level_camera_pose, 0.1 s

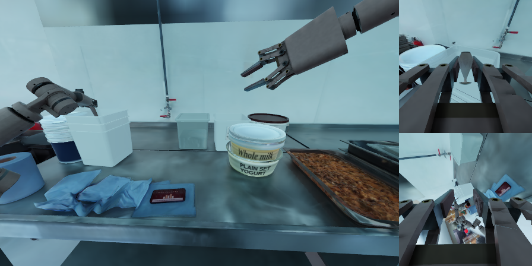R 139 -13 417, -64 44 63, 17 88 -44, 37. L -563 94 715, -31 29 91, 95 0 32, 21. Base. Head 0 19. Camera 452, 0 33 94, 100 1 0
R535497354436544563517588456037 L359523429469529591595500532021 B500500500 E500500

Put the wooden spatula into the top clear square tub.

R535497354436544563518588456038 L359525429469529591595500532000
